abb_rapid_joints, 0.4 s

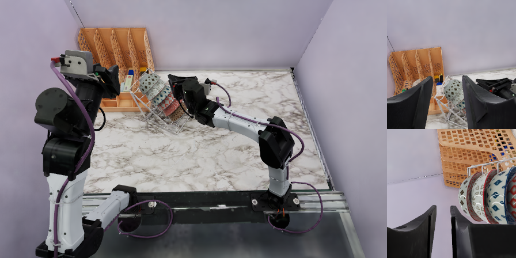R joints 50 112 91 12 31 97, 441 118 286, 94 30 -15, -16 0 -99, 22. L joints -12 52 92 -29 -3 1, 253 264 537, 97 -15 18, -15 -99 -1, 44. Camera -172 45 941, 50 -1 -87, -2 -100 0
T_ROB_R: MoveAbsJ [49.8,112.3,91.1,12.2,31.5,97.0], vmax, fine, tool0;
T_ROB_R: g_MoveTo 21.7;
T_ROB_L: MoveAbsJ [-11.6,52.1,92.4,-28.9,-2.7,1.0], vmax, fine, tool0;
T_ROB_L: g_MoveTo 44.0;

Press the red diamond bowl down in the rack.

T_ROB_R: MoveAbsJ [49.7,111.4,91.9,9.3,32.0,96.7], vmax, fine, tool0;
T_ROB_R: g_MoveTo 23.9;
T_ROB_L: g_MoveTo 44.5;
